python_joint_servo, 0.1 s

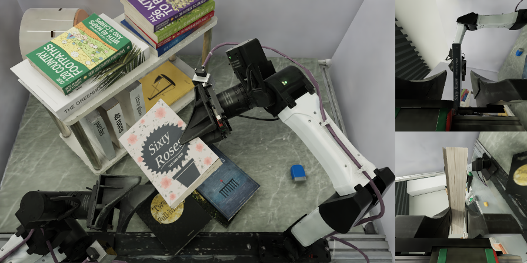R joints 37 88 102 -64 -62 43, 143 2 387, -29 89 -35, 11 -34 -93, 25. L joints -46 9 14 21 47 78, 57 94 339, -11 -94 32, 11 -33 -94, 61. Camera -180 6 957, 52 -4 -86, -1 -100 4
right.servo_j([0.641, 1.541, 1.776, -1.122, -1.090, 0.744])
right.gripper.move(0.025)
left.servo_j([-0.797, 0.150, 0.248, 0.370, 0.815, 1.356])
left.gripper.move(0.061)

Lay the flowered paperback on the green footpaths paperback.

right.servo_j([0.644, 1.538, 1.773, -1.119, -1.074, 0.750])
right.gripper.move(0.014)
left.servo_j([-0.799, 0.146, 0.252, 0.373, 0.817, 1.355])
